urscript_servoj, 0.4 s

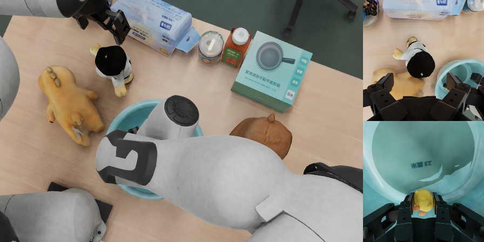R joints 26 19 33 -147 45 161 10, 189 147 26, -32 26 -91, -66 -75 2, 29. L joints 25 -14 -17 -140 -10 117 -23, 409 290 244, -14 -11 -98, -11 -99 12, 85. Camera 147 8 1008, 18 7 -98, 35 -94 0
servoj([0.4502, 0.3399, 0.5685, -2.5585, 0.7916, 2.8016, 0.1759]) # right
rq_move(167) # right
servoj([0.4446, -0.2514, -0.2921, -2.4474, -0.1761, 2.0439, -0.4092]) # left
rq_move(0) # left

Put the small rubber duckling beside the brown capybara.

servoj([0.4137, 0.1826, 0.5539, -2.5860, 0.7554, 2.6500, 0.2012]) # right
rq_move(255) # right
